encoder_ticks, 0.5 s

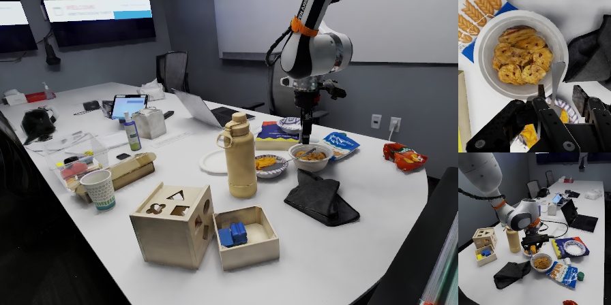R joints -10 24 -7 -132 8 157 -60, 497 -158 133, 0 0 -100, -57 82 0, 40. Camera 65 546 484, 69 -59 -43, -68 -73 -10
1932,2322,1972,543,2142,3835,1366,40

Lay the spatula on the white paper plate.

1909,2406,1996,553,2154,3904,1340,40
